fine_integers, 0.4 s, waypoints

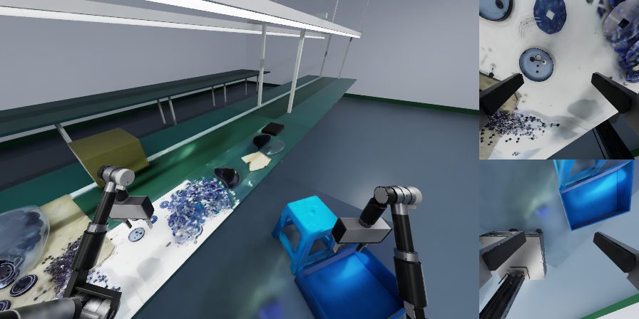R 452 -412 55, -2 -1 -100, 0 -100 1, 82. L 536 422 77, 1 1 -100, -1 -100 -1, 82. Base. Camera 138 -1 700, 82 0 -58, 0 -100 0
45241,-41161,5473,31361,63,-388,8171,53623,42161,7726,-31355,179,-103,8188,0,0,0

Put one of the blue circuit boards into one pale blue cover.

45255,-41161,5472,31361,63,-364,8171,58022,42257,6187,-30458,7935,-5,6582,-7,-1,5
